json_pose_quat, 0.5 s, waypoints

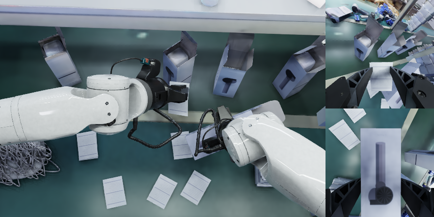R 392 -275 152, 33 4 -94, 85 42 32, 67. L 476 -138 233, 47 -51 -72, -29 -86 42, 51. Camera 129 -117 969, 37 2 -93, 4 -100 0
{"right": {"position": [0.392, -0.275, 0.152], "rotation": [0.129, 0.529, 0.832, 0.108], "gripper": 0.067}, "left": {"position": [0.476, -0.138, 0.233], "rotation": [0.252, 0.924, -0.079, 0.276], "gripper": 0.051}}

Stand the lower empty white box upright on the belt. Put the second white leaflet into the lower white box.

{"right": {"position": [0.372, -0.254, 0.143], "rotation": [0.169, 0.358, 0.914, 0.089], "gripper": 0.063}, "left": {"position": [0.490, -0.163, 0.259], "rotation": [0.291, 0.896, -0.105, 0.318], "gripper": 0.046}}
